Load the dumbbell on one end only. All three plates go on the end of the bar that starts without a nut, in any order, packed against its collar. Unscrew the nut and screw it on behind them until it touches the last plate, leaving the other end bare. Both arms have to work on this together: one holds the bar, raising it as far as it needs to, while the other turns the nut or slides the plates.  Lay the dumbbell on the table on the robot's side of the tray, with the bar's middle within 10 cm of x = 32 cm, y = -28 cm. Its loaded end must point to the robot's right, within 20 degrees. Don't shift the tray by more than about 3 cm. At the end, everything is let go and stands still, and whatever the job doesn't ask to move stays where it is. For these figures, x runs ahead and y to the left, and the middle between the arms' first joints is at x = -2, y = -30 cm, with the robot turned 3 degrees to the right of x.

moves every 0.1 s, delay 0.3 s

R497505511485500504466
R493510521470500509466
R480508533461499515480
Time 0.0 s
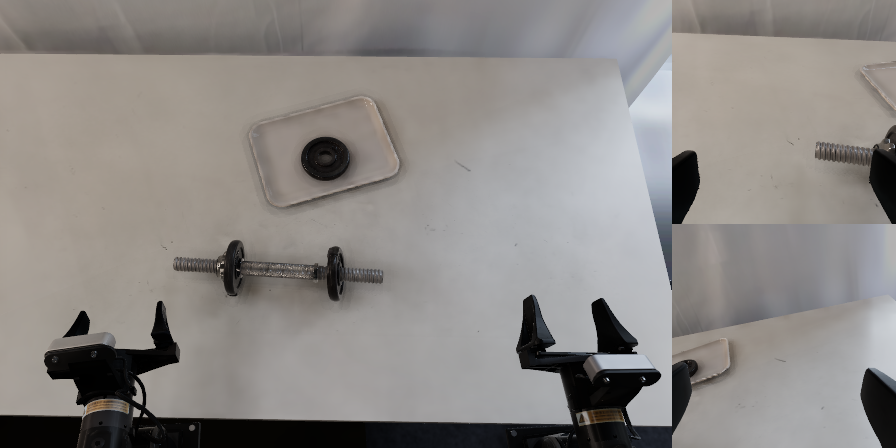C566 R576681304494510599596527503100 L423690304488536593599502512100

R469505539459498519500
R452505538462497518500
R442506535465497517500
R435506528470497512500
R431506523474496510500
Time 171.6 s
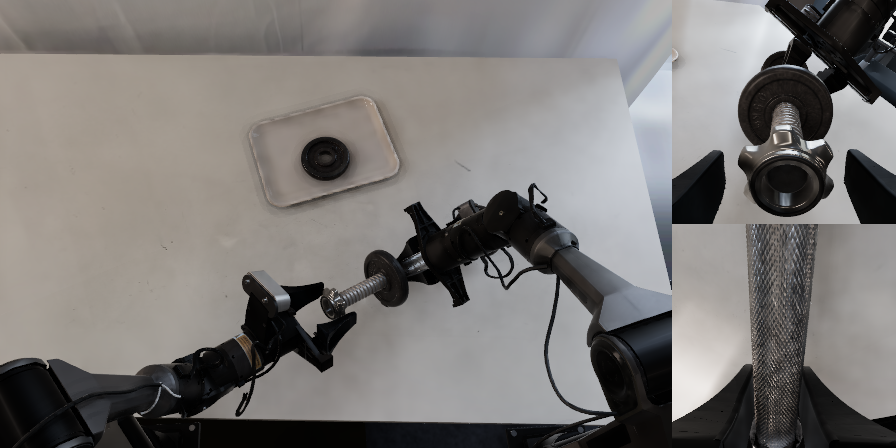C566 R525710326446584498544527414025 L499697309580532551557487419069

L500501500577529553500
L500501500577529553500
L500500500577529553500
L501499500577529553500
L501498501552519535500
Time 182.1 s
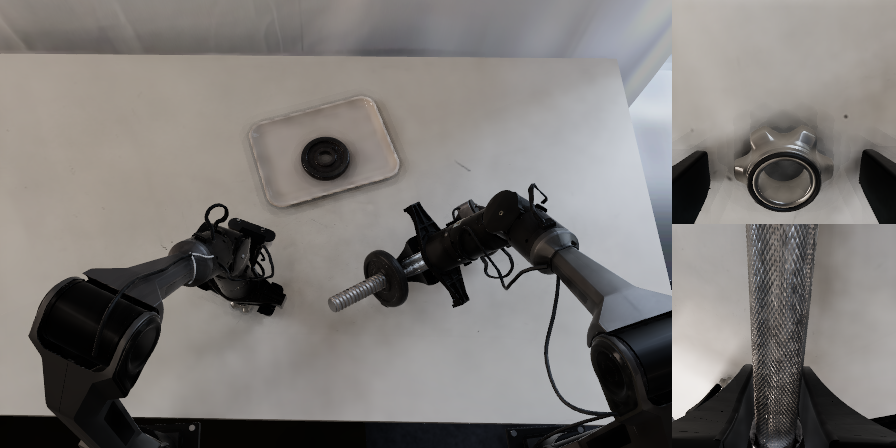C566 R525710326446584498544527414025 L458733320501600496592498462092

L518433504519497479500
L526435501519499477500
L537442499517504476500
L545446499515508476500
L555455499511511477500
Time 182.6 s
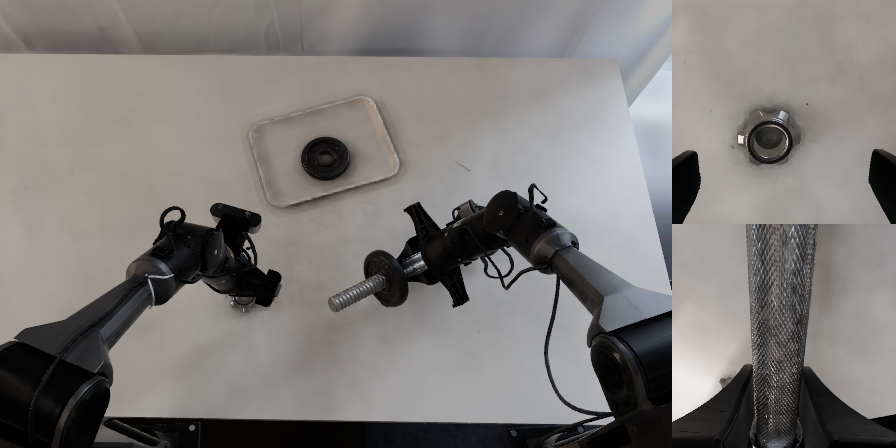C566 R525710326446584498544527414025 L463711321520597513592486464099

L562461500508514478500
L569471501504515480500
L572480501501515481500
L571498501496513483500
L570509502493512484500
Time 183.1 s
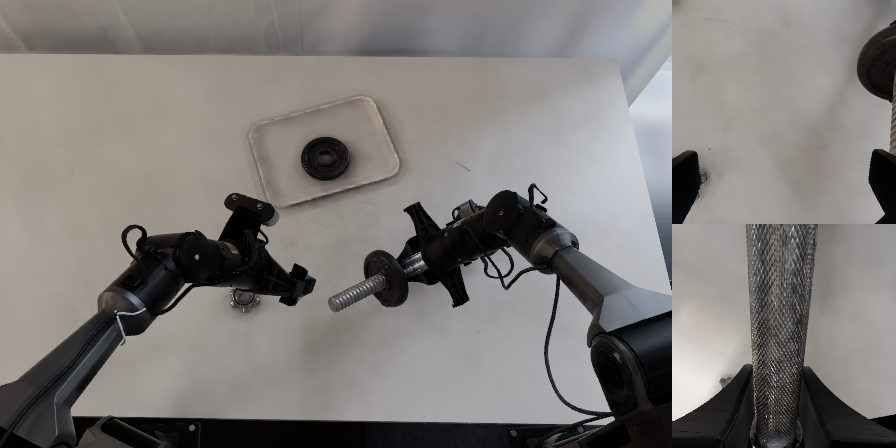C566 R525710326446584498544527414025 L484694320551584519578464449099

L557515503494508488500
L544516504495505491500
L525509504498502494500
L513502506500501497500
L506497506
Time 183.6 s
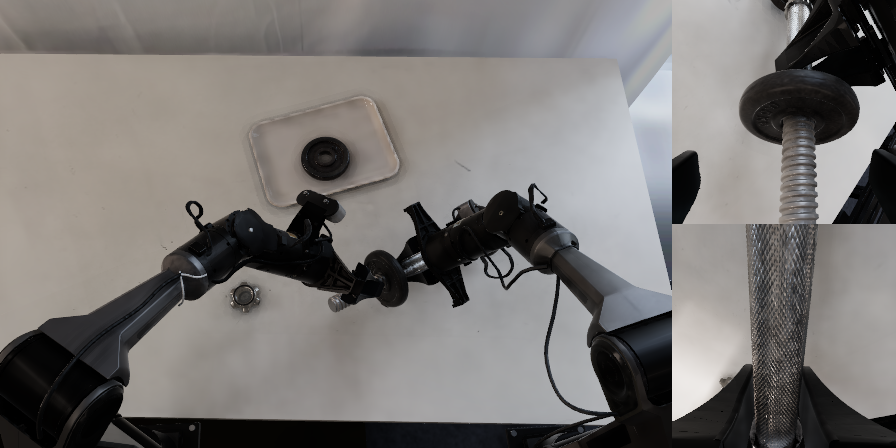C566 R525710326446584498544527414025 L509699319568574501561445444099

L504496506
L503496505
L502497505
L502498504
L501499502
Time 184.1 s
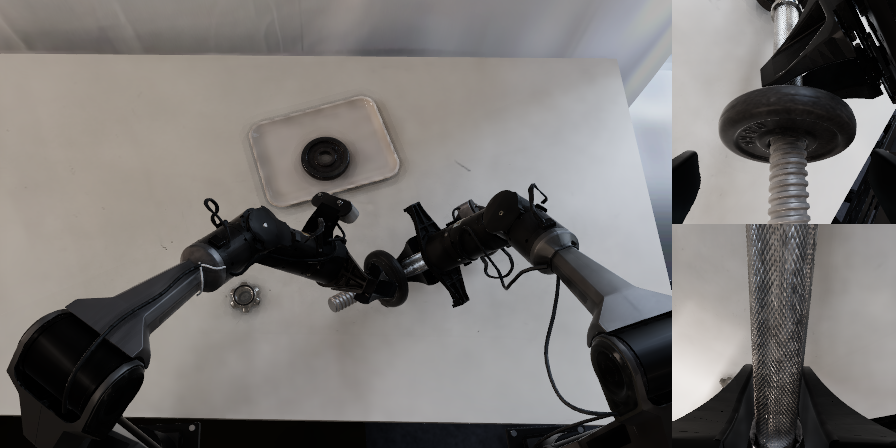C566 R525710326446584498544527414025 L511700319569572500560442444099

hold
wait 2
L506506500
L511512500
L515516500
L517517501
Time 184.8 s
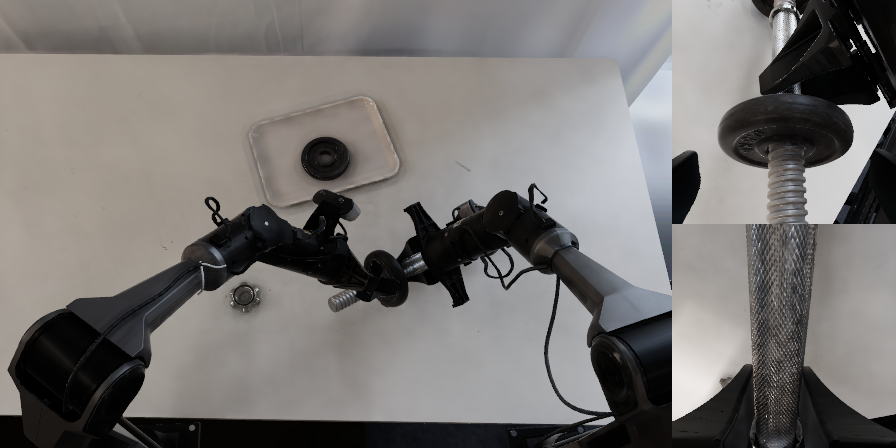C566 R525710326446584498544527414025 L512700320569572500559443443099

L514513501
L512510501500500500500
L507505501
L504502501
hold
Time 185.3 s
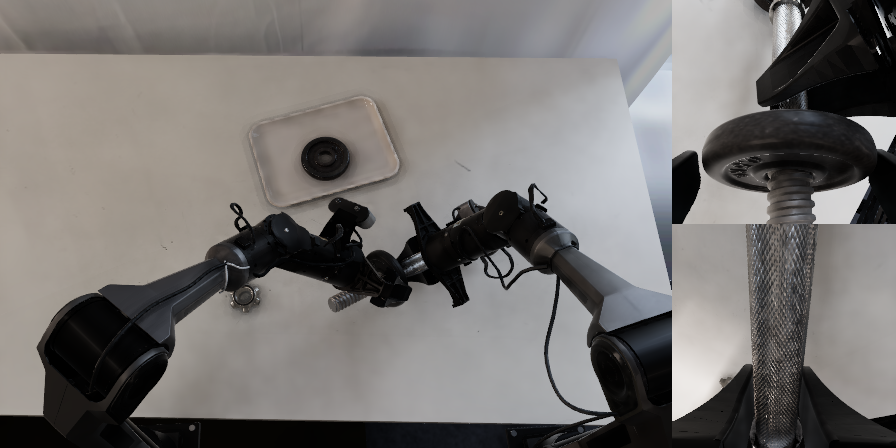C566 R525710326446584498544527414025 L518707320569573501560444443099

hold
hold
hold
L500499499500500499476
L500499499500501499476
L499499499500501500482
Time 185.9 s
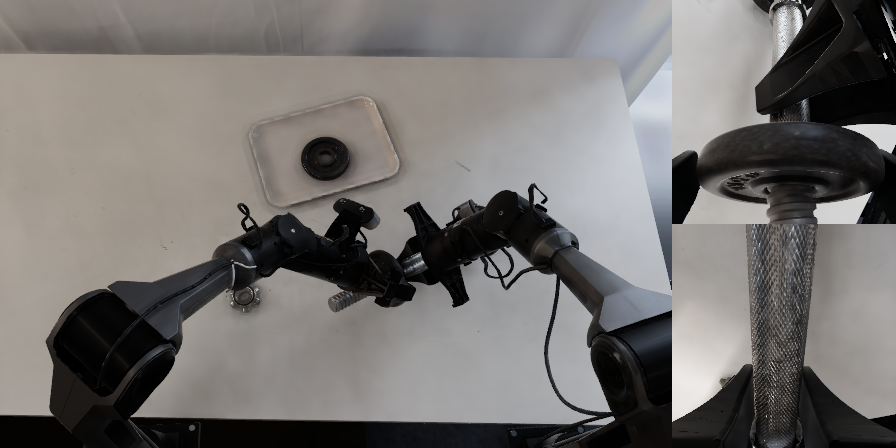C566 R525710326446584498544527414025 L519707320569573501560444443099

L499500499500500500481
L490496494499500500481
L481493488
L474490482
L471489479
R502501502 L470489478
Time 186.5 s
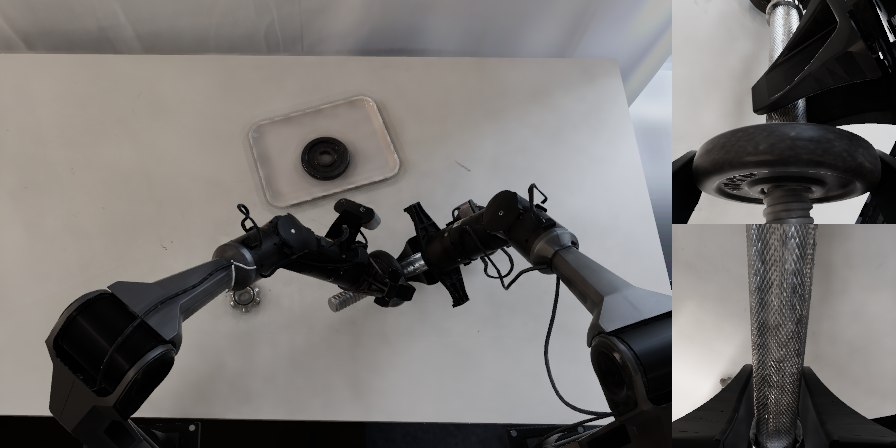C566 R525709326446584498544527414025 L518706319569572501560444443094

R503502502 L470489478
R503502502 L470489478
R502501502 L470489478
R502501501 L470489478
L470489477
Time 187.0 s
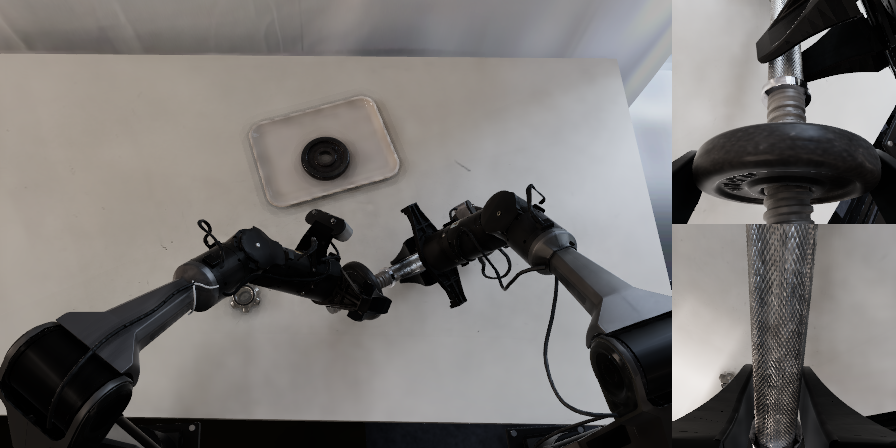C566 R524709326445584498544527414025 L507702313570572501560443444094

L471489477
L471489477
L481485482497497505490
L492480486495493510490
R500502499 L502472491494489512490
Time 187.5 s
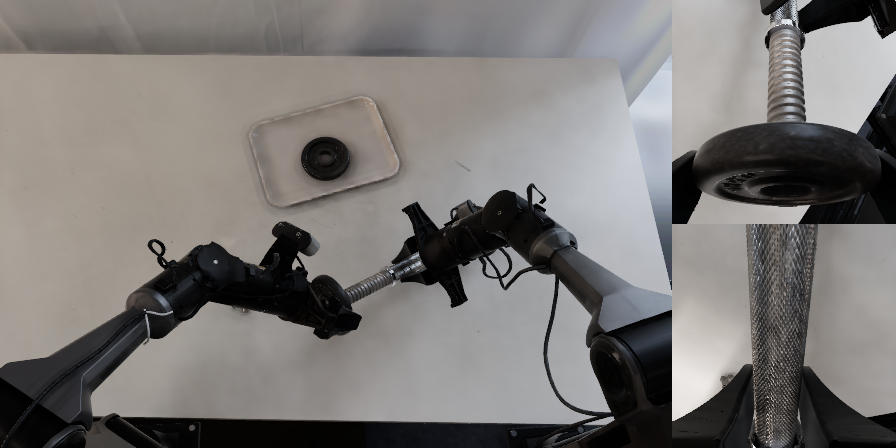C566 R525709326445584498544527414024 L496698306569572501559444442094

R499502499 L505468495495488513490
R499502499 L505468498495487513490
R499502499 L504468498495486514490
R499502499 L503472499497488511490
L503476501498489509490
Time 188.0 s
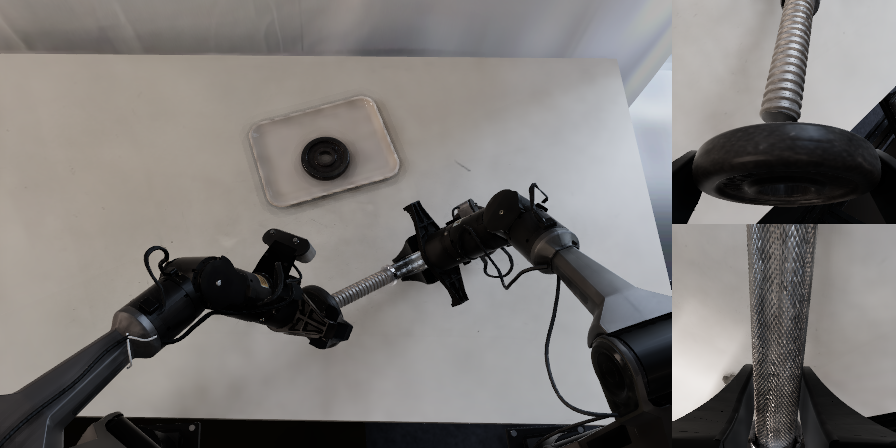C566 R525709326445584499543527414025 L494692301553585500575453454094

L502484502500493505490
L502488503501496501490
L502490504
L503490504502499498490
L503490504502499498490
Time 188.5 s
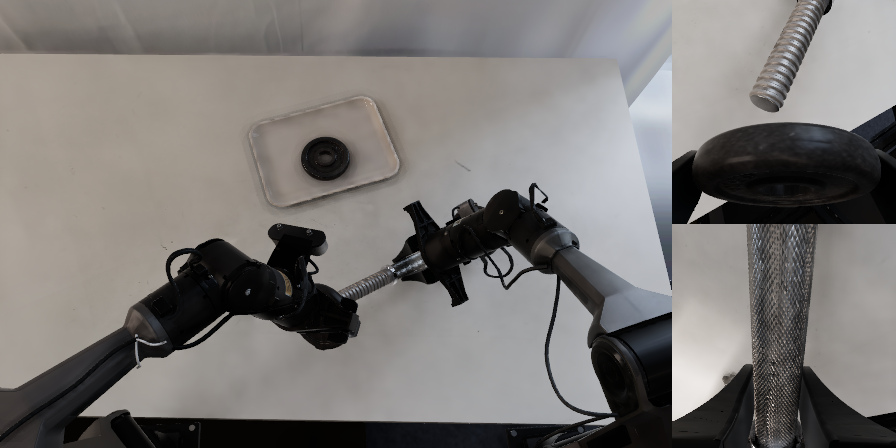C566 R525709326445584499543527414025 L494687300540592501586463466094

L503490504503499498490
L502491504503499498490
L501494503
L501495502
L501496501
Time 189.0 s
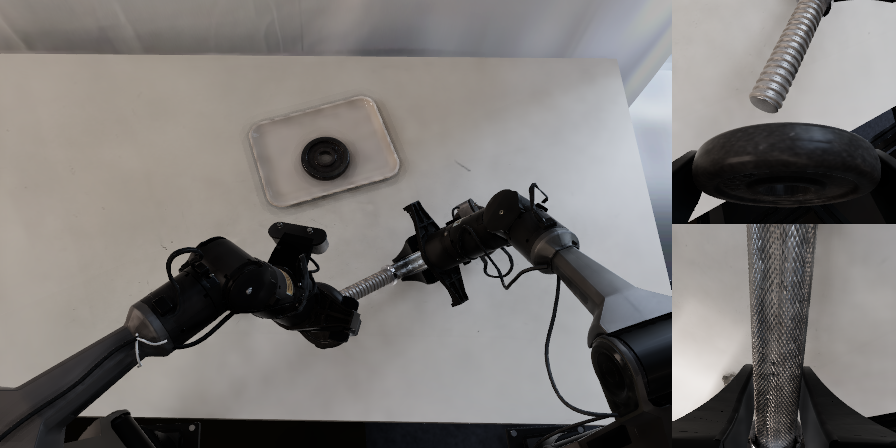C566 R525709326445584499544527414025 L494686300540592502586463466094

L501497501
hold
hold
hold
hold
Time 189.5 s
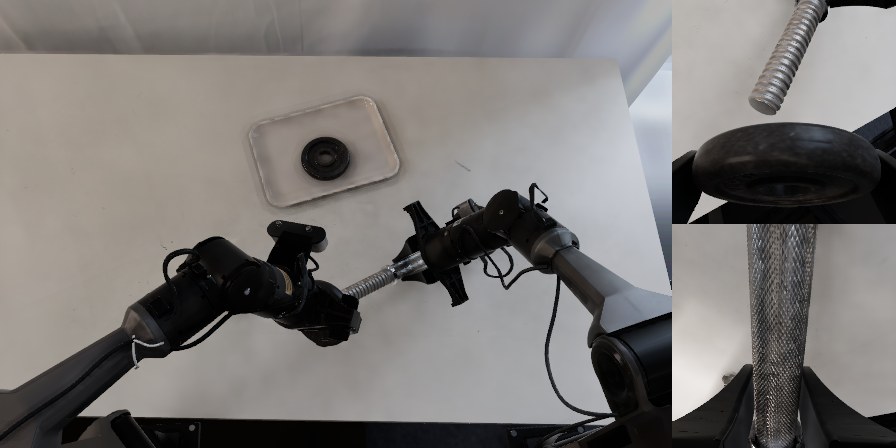C566 R525709326445584499544527414025 L495685300541591503586462466094

R499508498503499494490
R498516497505499487490
R498522497507499482490
R500524499508499480490
R502525501508501479490
R504525504509502479490
R506525507510503479490
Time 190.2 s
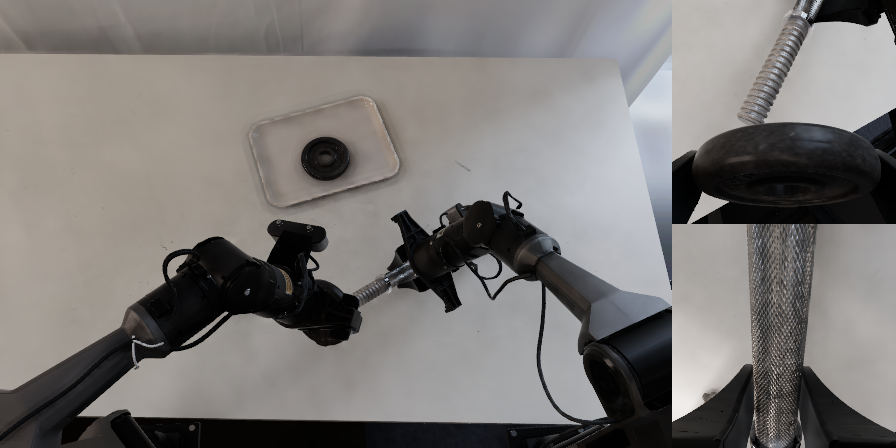C566 R523715324459591501552524418024 L495684301541591503586462466094

R507524510511504480490
R507521511510504482490
R507517512510504485490
R506512512509503488490
R505508512508502491490
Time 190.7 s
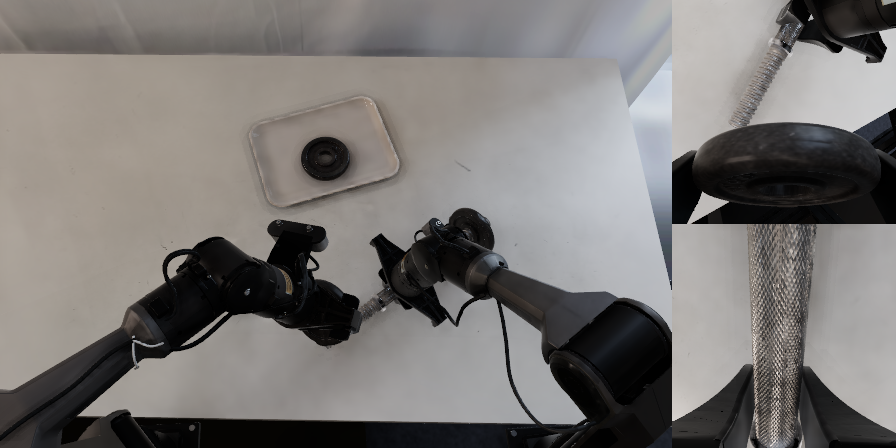C566 R523726321487599508560514421024 L495684301541591503586462466094

R505506510506501494490
R507505508504500495490
R508505506502499496490
R508505506502499497490
R508505506502499497490
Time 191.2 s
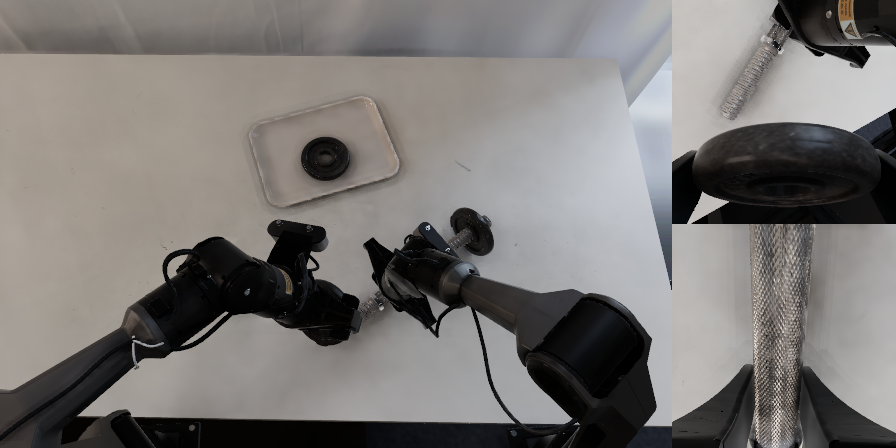C566 R522728323496599515558514420025 L495684301541591503586462466094

R508505506502499496490
R507505505502499497490
R506505503
R505505501
R505504499
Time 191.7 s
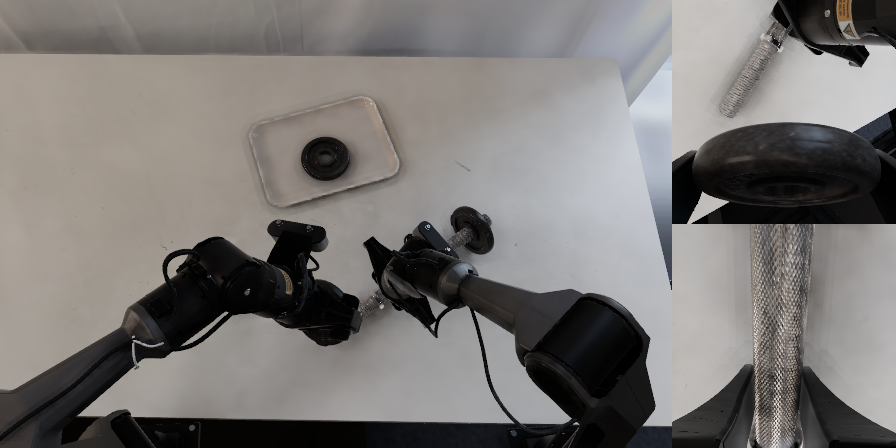C566 R523728324497599517558515420024 L495684301541591503586462466094

R504504498
R504504498
R504504498
R503504498
R503504498
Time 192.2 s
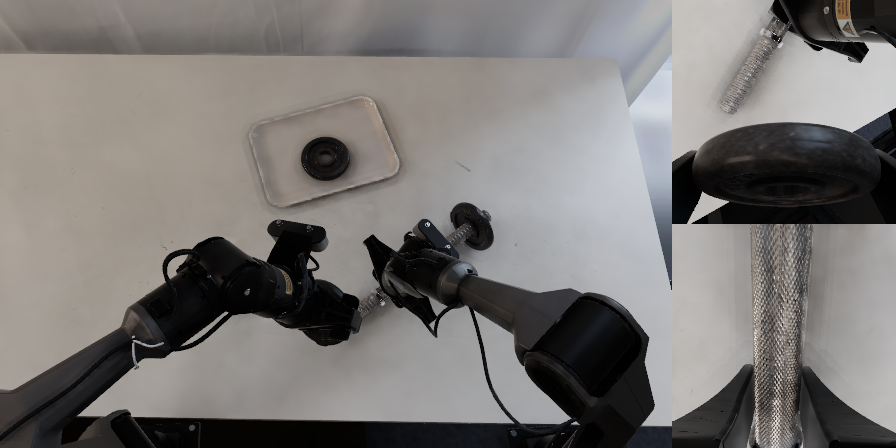C566 R523728325498598519559516421025 L495684301541591503586462466094

R503503498
R503503498
R503503498
R503503498
R502503498
R502502498
R502502498
R502502498
R502502498
R502502498
R502502498
R502502498
R502502498
R502502498
R502502498
R502502498
R502501498
R502502498
R502502498
R502502498499500499526
R502502498499500499526
R501501498499500499521
R495498498
R493496498
R493496499
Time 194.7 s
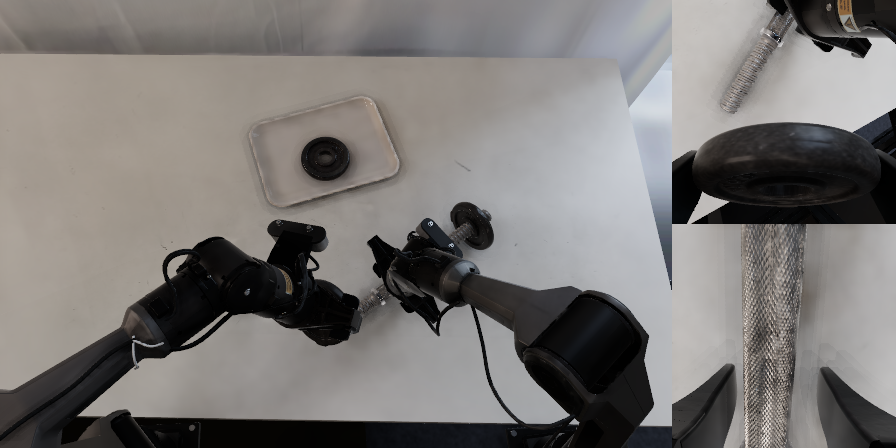C566 R526729326500598518561514422049 L495684301541591503586462466094

R494497499
R495483500
R497470500
R499468500501480497500
R500474500502458492500
R502482500502442488500
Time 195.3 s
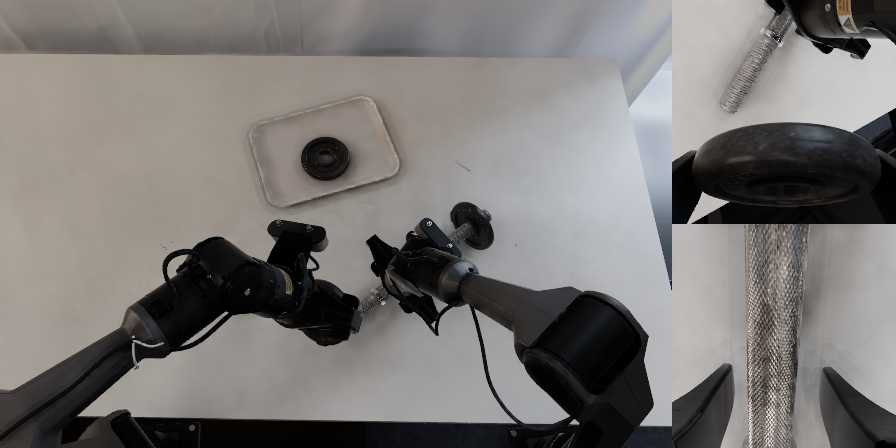C566 R524726326499598518560515421049 L495684301541591503586462466094

R503485501502437487500
R504485503502436486500
R505485504502436486500
R507486506502436486500
R508488506502436486500
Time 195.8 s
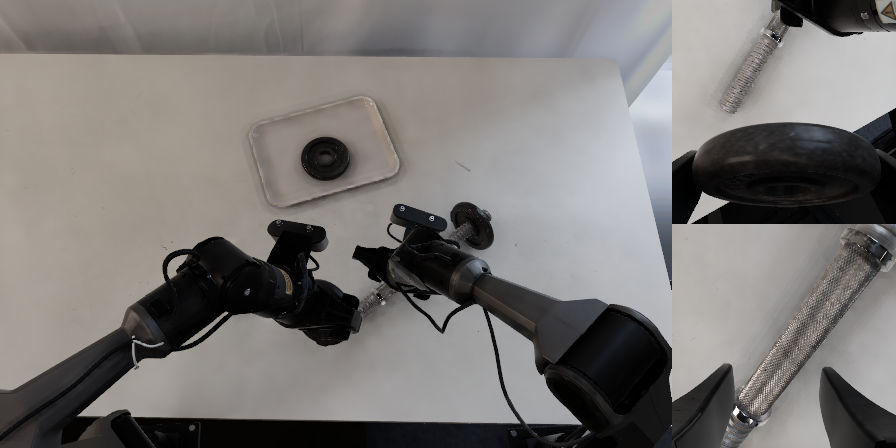C566 R524718325499598518598505480049 L495684301541591503586462466094

R509489507502435486500
R510489508501436486500
R512490510501436486500
R513491510500436486500
R514493511499436486500
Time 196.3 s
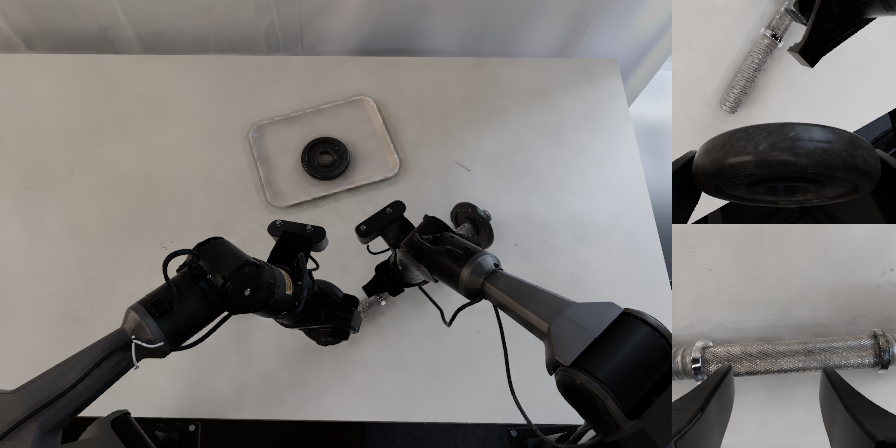C566 R528715327501598519575487565049 L495684301541591503586462466094

R514494511499436486500
R516496513498436487500
R518499513497435487500
R516502511496446489500
R514503509496456491500
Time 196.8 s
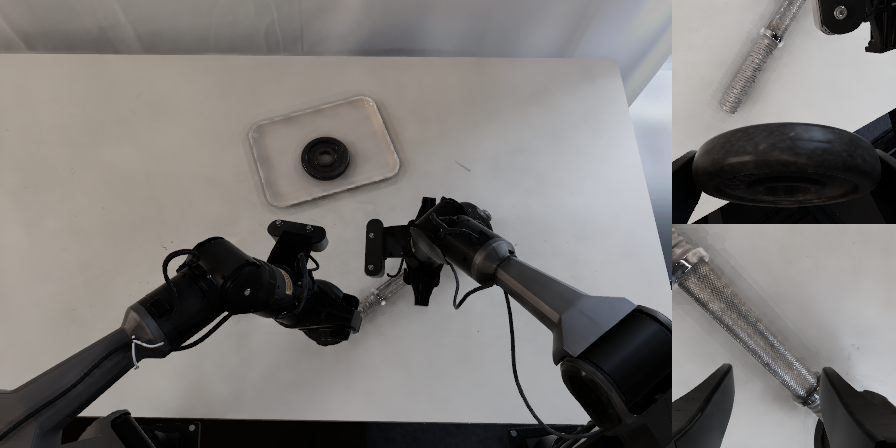C566 R534712332502598519493481598049 L495684301541591503586462466094

R508502505497475494500
R504501502499488497500
R502501500499496499500
R502501500
R502501500
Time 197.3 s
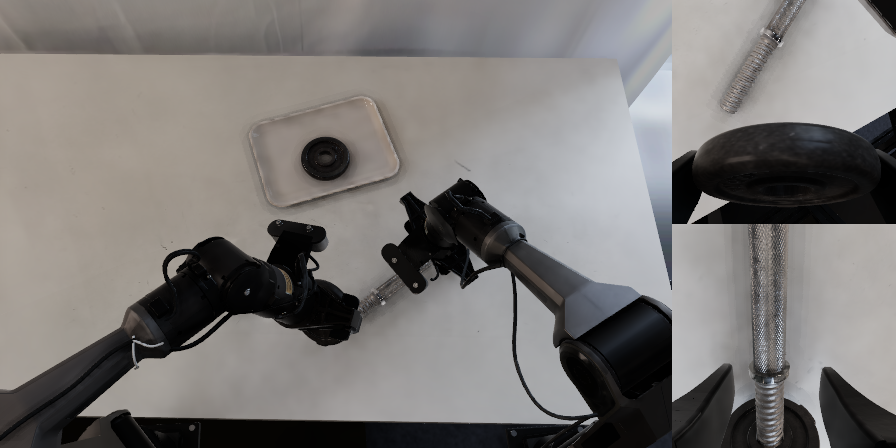C566 R538713335503599517440488579049 L495684301541591503586462466094

R502501500
hold
hold
hold
hold
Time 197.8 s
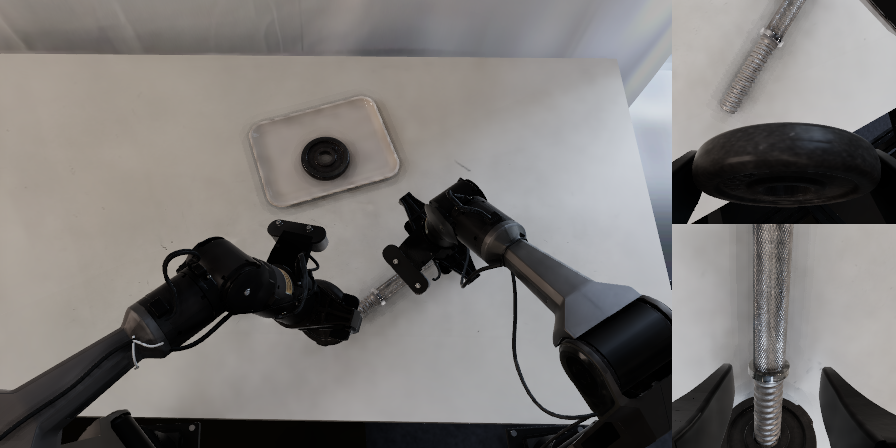C566 R539713335503599517439489579049 L495684301541591503586462466094

hold
R499512498
R499523497
R499532498
R498536502
R498530504
R498524505
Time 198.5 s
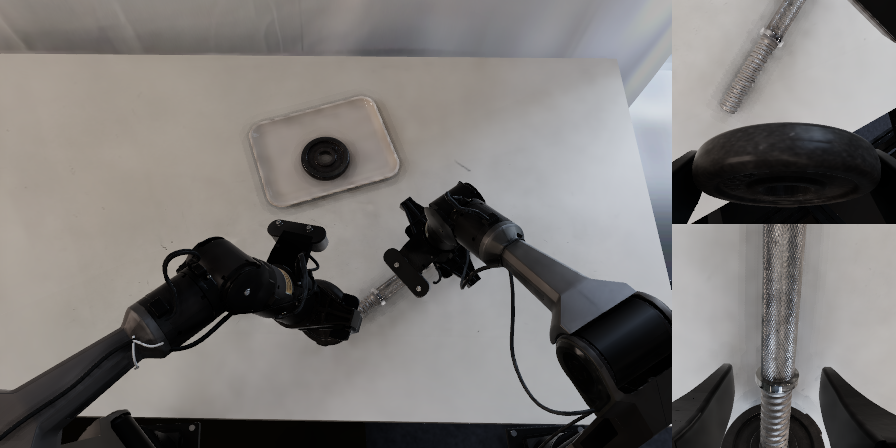C566 R539718334504599514440491579049 L495684301541591503586462465094

R499513504
R499506503
R500502502
R500501501
hold
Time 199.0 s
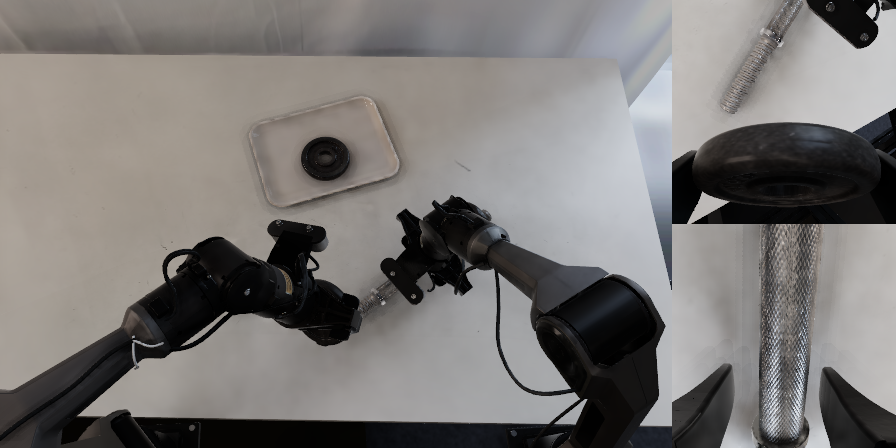C566 R539727335503599514440491579049 L495684301541591503586462465094

hold
hold
hold
hold
hold
